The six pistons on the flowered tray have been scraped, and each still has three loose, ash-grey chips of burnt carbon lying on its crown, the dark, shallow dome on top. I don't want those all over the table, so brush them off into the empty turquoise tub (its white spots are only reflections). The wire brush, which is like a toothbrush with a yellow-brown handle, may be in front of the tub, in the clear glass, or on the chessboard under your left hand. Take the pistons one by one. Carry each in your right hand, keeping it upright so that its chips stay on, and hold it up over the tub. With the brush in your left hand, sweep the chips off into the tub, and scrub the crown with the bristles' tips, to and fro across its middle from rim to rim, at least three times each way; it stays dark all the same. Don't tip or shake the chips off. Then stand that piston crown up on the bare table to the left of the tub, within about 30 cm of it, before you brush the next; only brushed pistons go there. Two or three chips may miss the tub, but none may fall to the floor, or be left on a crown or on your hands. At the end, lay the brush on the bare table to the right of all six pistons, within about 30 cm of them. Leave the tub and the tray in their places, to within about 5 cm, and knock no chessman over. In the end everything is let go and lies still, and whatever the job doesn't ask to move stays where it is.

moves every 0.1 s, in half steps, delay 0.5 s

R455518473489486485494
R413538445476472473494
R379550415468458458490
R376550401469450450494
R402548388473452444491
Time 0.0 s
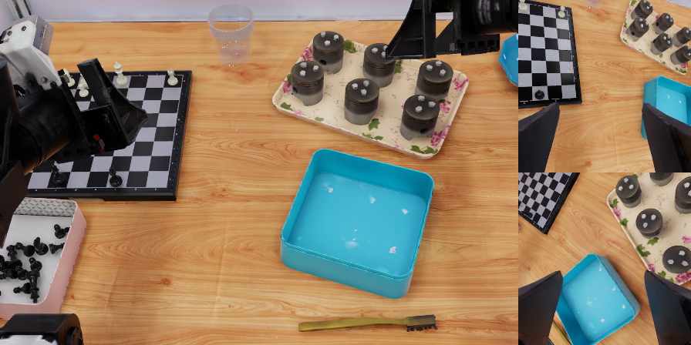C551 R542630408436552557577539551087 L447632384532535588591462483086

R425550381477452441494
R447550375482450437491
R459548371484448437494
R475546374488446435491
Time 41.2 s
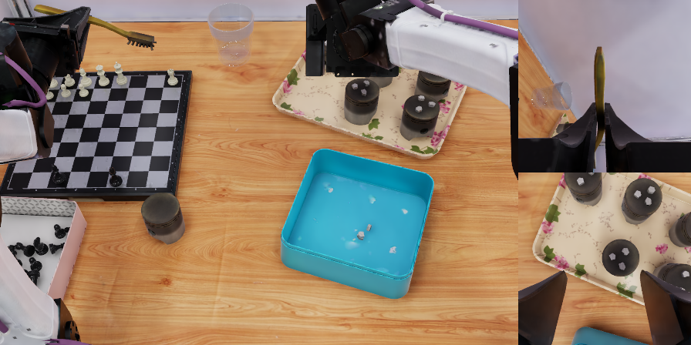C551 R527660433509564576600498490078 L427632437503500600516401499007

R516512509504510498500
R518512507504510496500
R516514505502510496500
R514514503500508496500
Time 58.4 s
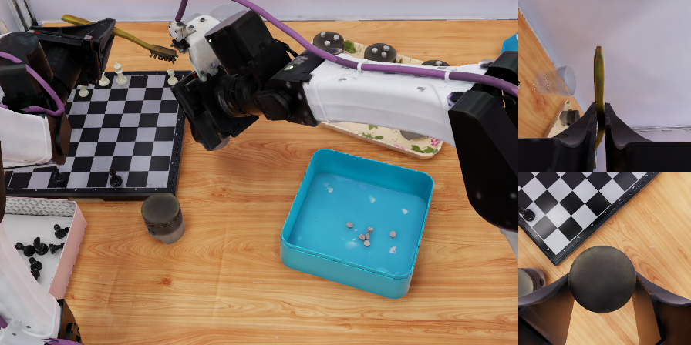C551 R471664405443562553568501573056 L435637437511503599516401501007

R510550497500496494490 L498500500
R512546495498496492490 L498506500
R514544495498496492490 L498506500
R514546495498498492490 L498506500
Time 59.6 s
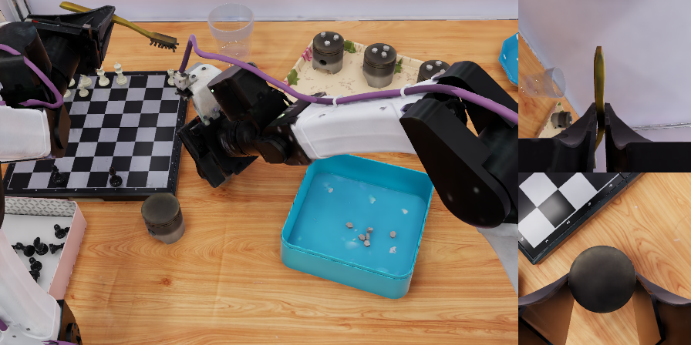C551 R471682405443564552567500575056 L436632437511499599515401497007

R504506496 L500506500
R504506494 L500506500
R504506494 L500504500
R502506494 L500504500
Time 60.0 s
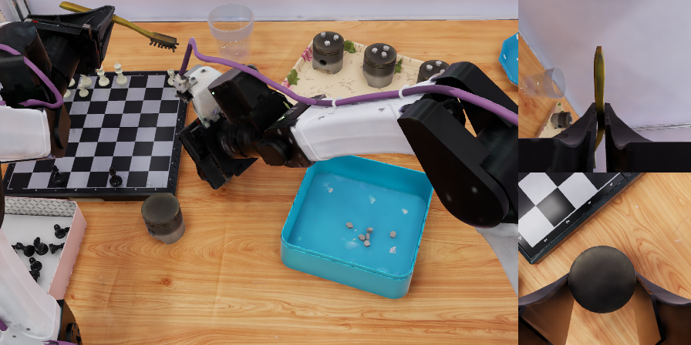C551 R471683405442563552566499575056 L436632437511499599515401497007

R502506494 L500504500
R504504494 L500504500
R504506494498500498518 L500504500
R504506494498500498518 L500504500
R504504496498500498515 L500504500
R500494504 L500504500
R498488508 L500504500
R496488508 L500504500
R495486510 L500504500
R496436508 L500504500
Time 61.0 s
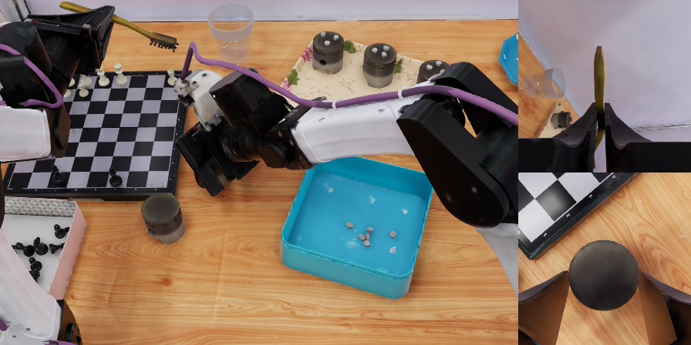C551 R472684404442565550565500576072 L436632437511499599515401497007

R496386508 L500504500
R507340512 L500504500
R519304517506504506500 L500504500
R577334524508514506500
R632388536506524504500
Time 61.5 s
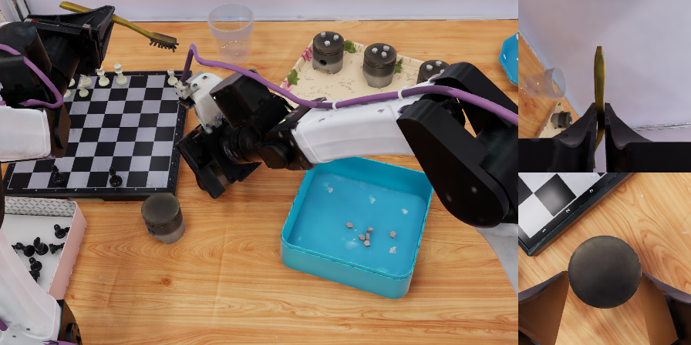C551 R472685403443566549565500576073 L436632437511499599515401497007

R676452538500530498500
R690496541496532496500
R682508539498530496505
R670502536502526500505
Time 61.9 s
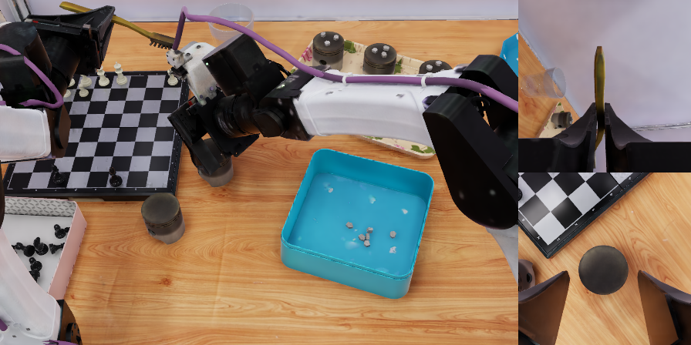C551 R472668405443565550566500575073 L436632438511499599515401497007

R662484537508524502506
R658470545512522507500
R657466549514522507500
R658472547514522505500
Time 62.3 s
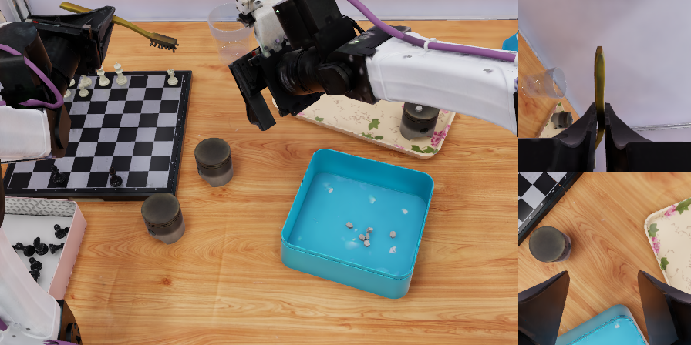C551 R498659412452565559578500563073 L436632438511499599515401497007

R642494540512520503500
R626510535512516503500
R575540522510506503500
R533560516512498503500
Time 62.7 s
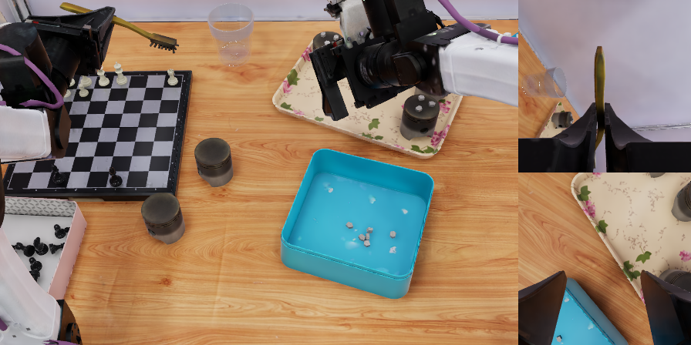C551 R527660418464567565588500548079 L436632437511499599515401497007

R497544512512492503500
R485528511510490501500
R485506515510492501500
R487498513510494501500
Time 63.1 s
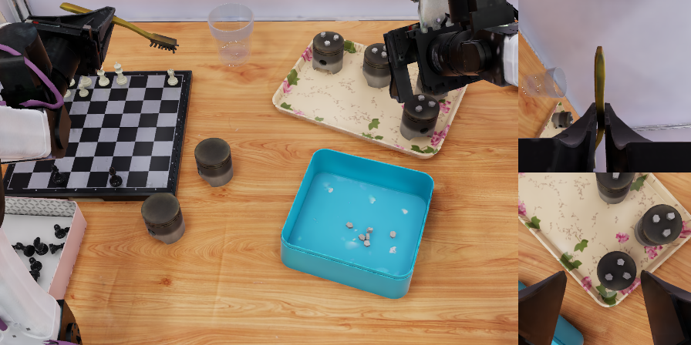C551 R552662424475566571594500534079 L436633437511499599515401497007

R489502509506494500500
R490504505504494500500
R490508501
R492510500
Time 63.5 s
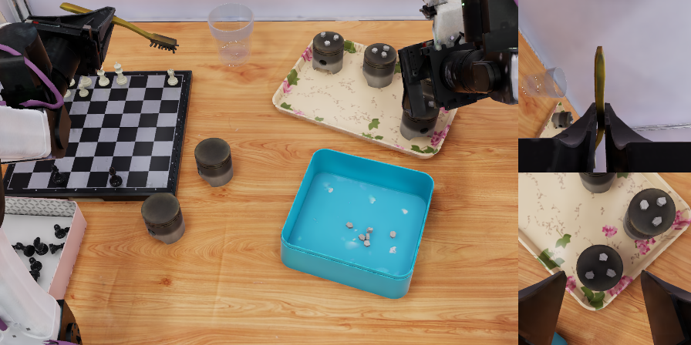C551 R556668425475565572594500533079 L436633437511499599515401497007

R494508498
R498504498
hold
hold
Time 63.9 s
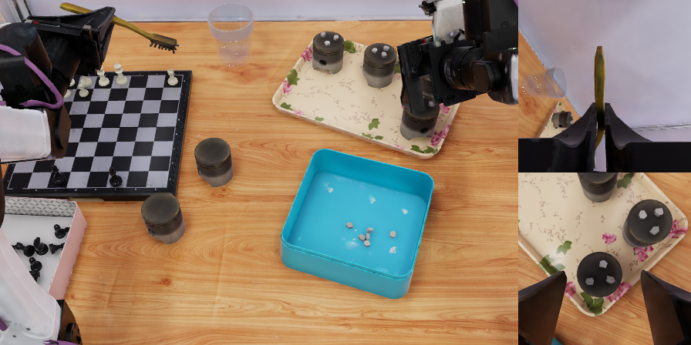C551 R555667426474562574594499534079 L436633437511499599515401497007

hold
R500530498
R500562498
R500580498500502500492
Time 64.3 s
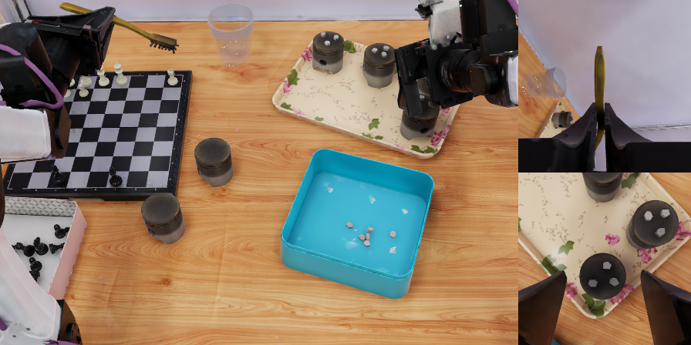C551 R554668426472562573593499536079 L436633437511499599515401497007

R500580500500502500492
R498540508506502500494
R497502518510502503500
R497482520510502503500
R499482516508502502500
R501486510
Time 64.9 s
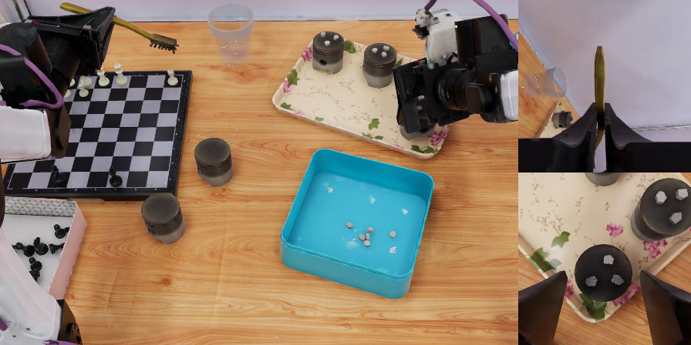C551 R555679424473565571593500536074 L436633437511499599515401497007

R501488510
R502490508
R502490506
R502492506
